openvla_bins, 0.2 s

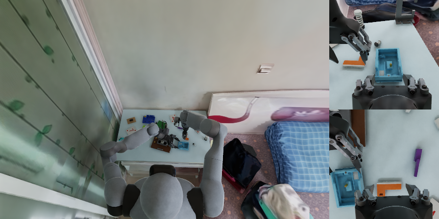R 177 221 1507, 7 57 82, 26 -80 54, 74. L 117 292 1459, 71 49 51, -18 82 -55, 63. Camera 1396, -2 -56 -83

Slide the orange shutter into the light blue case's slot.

128 130 131 128 128 128 212 128 128 129 128 128 128 137
